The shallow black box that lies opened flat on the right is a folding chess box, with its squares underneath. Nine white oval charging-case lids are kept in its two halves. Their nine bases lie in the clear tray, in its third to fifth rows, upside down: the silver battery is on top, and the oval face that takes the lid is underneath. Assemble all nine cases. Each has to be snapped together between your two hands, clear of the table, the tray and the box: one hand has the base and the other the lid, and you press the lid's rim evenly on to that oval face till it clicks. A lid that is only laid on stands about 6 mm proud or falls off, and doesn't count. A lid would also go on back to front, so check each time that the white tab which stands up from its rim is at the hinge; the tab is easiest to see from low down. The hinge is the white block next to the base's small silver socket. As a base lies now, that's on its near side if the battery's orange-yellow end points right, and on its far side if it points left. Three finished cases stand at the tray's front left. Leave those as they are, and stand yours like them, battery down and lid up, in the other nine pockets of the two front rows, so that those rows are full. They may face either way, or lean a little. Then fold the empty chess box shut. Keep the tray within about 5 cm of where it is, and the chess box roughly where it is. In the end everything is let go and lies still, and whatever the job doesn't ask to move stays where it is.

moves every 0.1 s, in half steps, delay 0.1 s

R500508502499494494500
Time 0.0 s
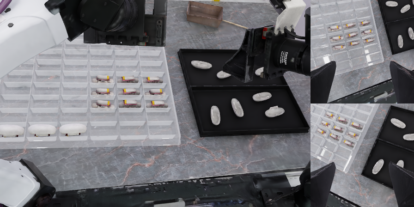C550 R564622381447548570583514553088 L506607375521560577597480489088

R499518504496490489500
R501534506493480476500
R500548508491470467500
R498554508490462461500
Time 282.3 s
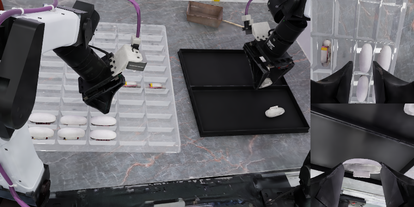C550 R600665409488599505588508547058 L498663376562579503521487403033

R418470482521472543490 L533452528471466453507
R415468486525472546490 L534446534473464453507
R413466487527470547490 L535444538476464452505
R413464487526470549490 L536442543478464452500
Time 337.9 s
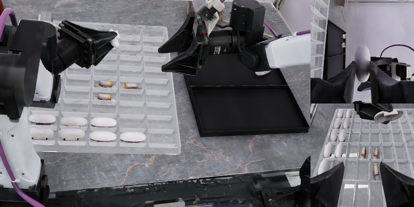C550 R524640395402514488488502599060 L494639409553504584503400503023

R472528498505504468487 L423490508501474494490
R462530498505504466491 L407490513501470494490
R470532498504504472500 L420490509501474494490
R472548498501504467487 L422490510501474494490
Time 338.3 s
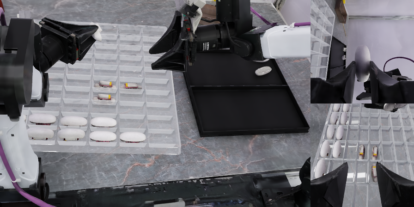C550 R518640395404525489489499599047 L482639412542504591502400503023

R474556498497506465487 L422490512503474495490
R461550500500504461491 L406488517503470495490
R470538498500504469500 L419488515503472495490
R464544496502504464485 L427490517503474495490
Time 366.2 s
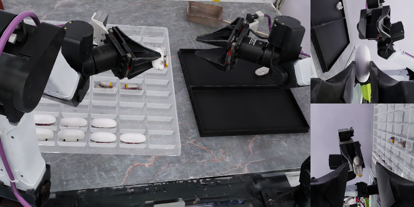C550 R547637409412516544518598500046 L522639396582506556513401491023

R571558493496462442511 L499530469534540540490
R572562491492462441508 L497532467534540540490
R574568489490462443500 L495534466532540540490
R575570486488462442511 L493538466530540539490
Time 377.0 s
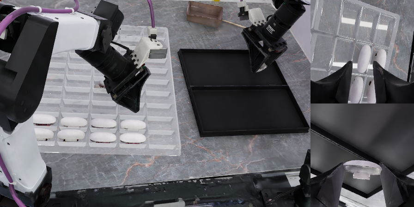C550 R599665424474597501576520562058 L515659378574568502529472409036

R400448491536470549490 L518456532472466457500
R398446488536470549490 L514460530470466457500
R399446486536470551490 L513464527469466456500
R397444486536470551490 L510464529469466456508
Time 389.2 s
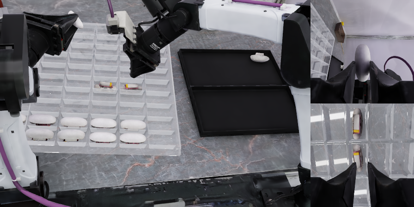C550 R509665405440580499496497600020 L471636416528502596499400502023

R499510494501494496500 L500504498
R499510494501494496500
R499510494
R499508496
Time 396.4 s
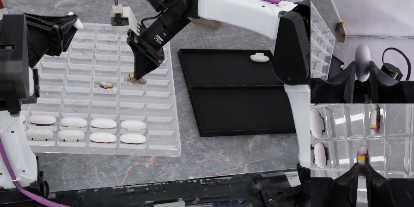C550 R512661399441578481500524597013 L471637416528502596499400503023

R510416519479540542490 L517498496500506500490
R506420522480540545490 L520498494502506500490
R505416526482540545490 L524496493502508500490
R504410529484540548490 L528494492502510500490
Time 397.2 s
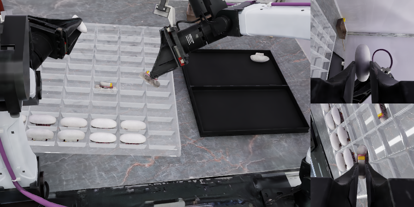C550 R522655396417554486527561574013 L475638415531504595499400504023

R511406535486540546490 L566486478504520501490
R513406536486540546490 L569482476504522501490
R513404534488540546490 L571486474504522501490
R516404532488542546490 L573488473502522500490
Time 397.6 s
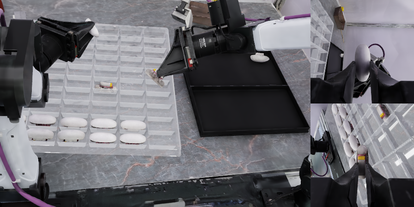C550 R526652396409541494531577556013 L483637412539503592499400503023

R518404532488542545490 L578492472502524500490
R519402535488542545490 L580492470502524500490
R521402537490544545490 L581490468502524500490
R524404538491546543490 L583490467502526500490
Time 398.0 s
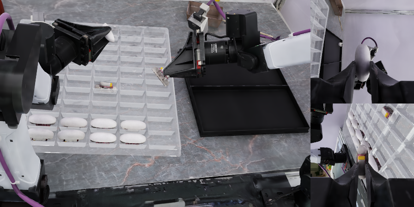C550 R529649394405530504529589536013 L493637409548503587500400503023

R526406538491548543490 L587488466502526500490
R528404541491550543490 L587490466504526501490
R530404543491550543490 L589490466504528501490
R532406542491550541490 L584488469504526499490
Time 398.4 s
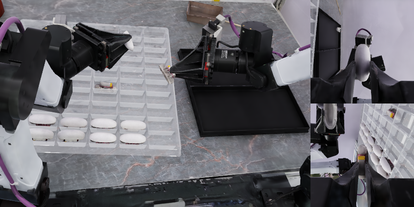C550 R532647394404522515524595518012 L504637405558503581500400504023

R526410542499542534490 L562486479504520499490
R524412540501542533490 L557486484504518499490
R520416539503540533490 L551486491504516499490
R521422533501538531490 L551486491504518499490
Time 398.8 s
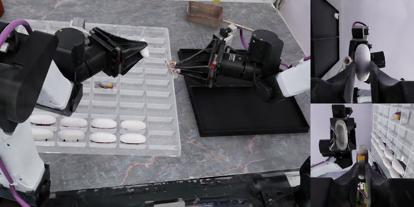C550 R535643394405515528516599499012 L514636400567503574500400504023

R512426529506534528490 L549486492504518499490
R503424525511530525490 L542488495502516500490
R498426520516524522490 L535490497502514500490
R498434518519520518490 L533494497502512500490
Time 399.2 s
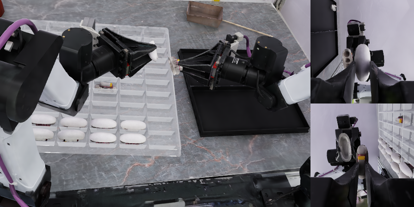C550 R536642395408513537510599490012 L519636398572503570500400503023

R500440520519520516490 L531498499504508499490
R500444518521518517490 L529504498502506500490
R498446518521516515490 L527502500504506499490
R500448518521514515490 L522496501506504499490
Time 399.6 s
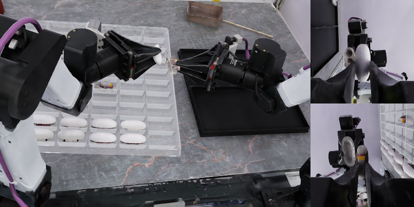C550 R535642394409512539508599489012 L522637397574504567501400505023

R500452520520514512490 L520494502507502497490
R502454521520514512490 L518492502507502497490
R502458521518514512490 L516492503509502498490
R504458521518514512490 L513492505507500497490
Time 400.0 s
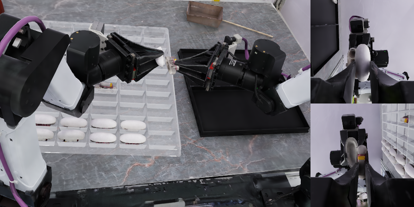C550 R534641394409511539507599490012 L524638396575504566501400505023

R504460521518514512490 L511492504506500499490
R504460521518514512490 L512490503506500499490
R504458521518514512490 L512490503506502499490
R504460519516512512490 L512490503506502499490
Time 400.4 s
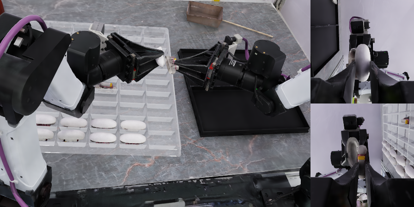C550 R534641394409510540507599491012 L524638396574504567501400505023

R503468515512508509490 L510490502506502499490
R502476509509506506490 L507490504
R501484504505502503490 L505490505
R502490502 L503490507
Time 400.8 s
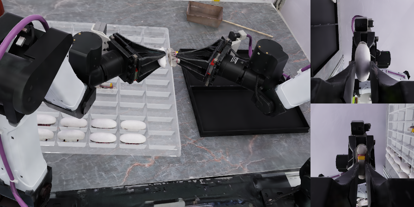C550 R534637396411504545503600496012 L525638396575503566501400504023

R500494498 L501494504
R500494498
R500494498
R500494498
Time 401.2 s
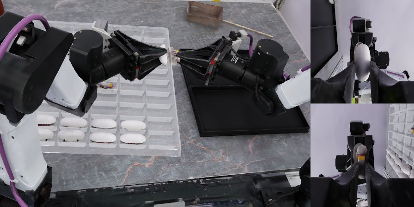C550 R534637397411503546502600497012 L525637397575501566501400501023

R500494498
R500496498
hold
hold
R500504502
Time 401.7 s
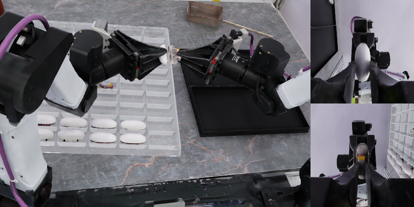C550 R535636396411502546501600498012 L525637397575501566501400501023

R500504502
hold
hold
hold
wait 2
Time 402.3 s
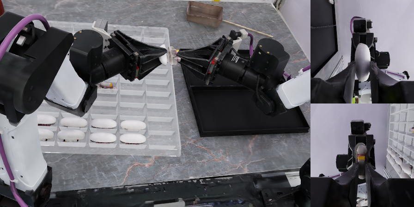C550 R535636396411503545502600497012 L525637397575501566501400501023

hold
R498498502
R496498499 L500504498
R496498499 L502504498
R496498501 L502504498
R493498496 L507502495
R491498494502498500490 L510502494498502500490
R488496489 L514502491
R485496486502494500490 L515502489498506500490
R482496480502492502490 L518500483498508500490
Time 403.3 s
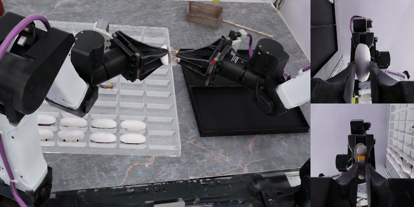C550 R534636396411503545502600497012 L526637396575501566501400501023

R477494473502488502490 L525500477500514500490
R468492458502480502490 L539498463500522500490
R459490442503472503490 L552496450500530498490
R459490442503472503490 L549494451502530498490
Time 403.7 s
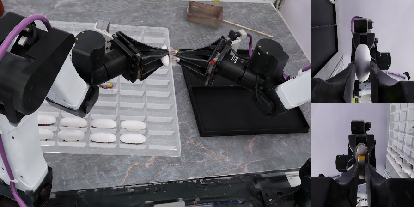C550 R534636395411503545502600498012 L527637396575502566501400502023

R464490447502474502490 L542492458502526498490
R473492463502482502490 L529494469502518498490
R481494475502488502490 L519496480502512498490
R484494480502490502490 L516496485502510498490
R488496489502494502490 L508498490500506498490
R493496494500498502490 L503498495500502498490
R496498499500500502490 L500498498500500498490
R499498504500502502490 L495498503500498500490
R501498506 L495498503
R504498509500504502490 L491500504500496500490
R506498511500506502490 L488500508
R504498511 L489500506
R503498507 L491500504
R501498504 L493500503
R501498504 L493500503
R502498502500502502490 L494500501
R500498502 L496500499500500500490
hold
hold
R501498504 L496500499
R501498504
R501498504
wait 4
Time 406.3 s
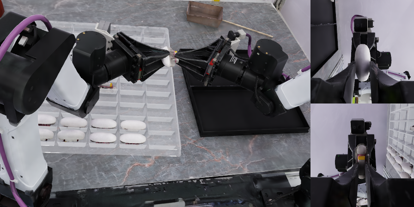C550 R533636395411503545502600498012 L527637396576502565501400502023

hold
hold
R502498502500500500526
R502498502500500500526
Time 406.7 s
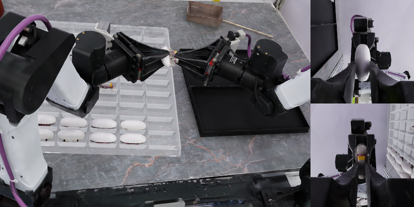C550 R533636395411503545502600497013 L527637396576502566501400502023

R500498500502500500523
R499502496 L505500497
R499504494 L505498495
R499506494 L505498497
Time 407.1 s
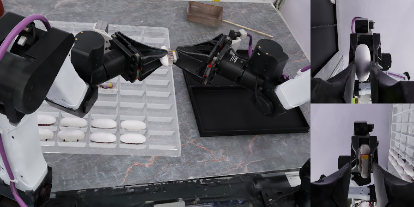C550 R533635396412501547500600498036 L526637397575502566501400503023

R499508494 L505498497
R510508502499496496500 L494498501502502500490
R525508509499496496500 L485500503503502503490
R545516526497496485500 L487504495510510510490
R559522537495492474500 L490508488515518517490
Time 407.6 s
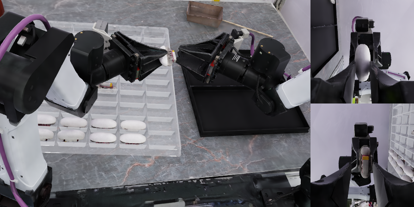C550 R536635398412502547501600498036 L525637397575502566501400502023

R547520527495490474500 L498508483515520517490
R546514524497486469507 L505508478518526520490
R547524520494484462507 L509506475524528524490
R544530516492484461505 L511502480522526521490
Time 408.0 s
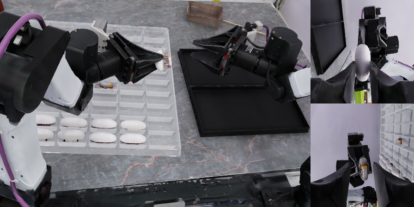C550 R545637406413512548512599497040 L524640395579506561510401497023

R554536524489486459507 L512498480526528524490
R555544518485484454507 L512496480527530524490
R549540511487484458505 L512496484526526522490
R556544514485484456507 L510500482526528524490
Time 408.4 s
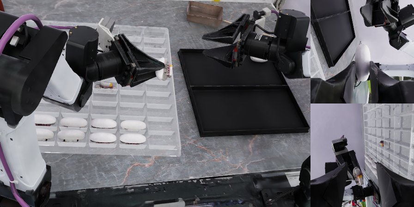C550 R554639414416527547529596497049 L525642391585510552520403486023

R561556511481484455507 L511506480525528526490
R552556507480484459505 L510502484524526524490
R559556509478486458508 L510502482524528524490
R562556507479486457507 L511504478525530526490
